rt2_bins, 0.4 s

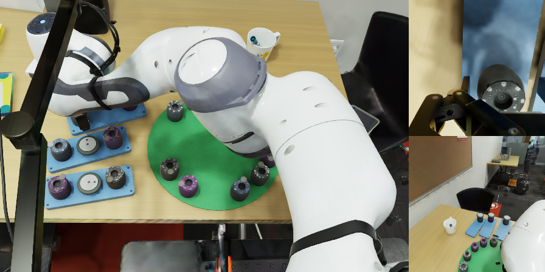R 583 446 33, 4 -2 -100, -93 -38 -3, 82. Camera -12 202 877, 53 -10 -84, -5 -100 9

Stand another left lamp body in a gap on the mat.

0 128 128 128 128 127 129 132
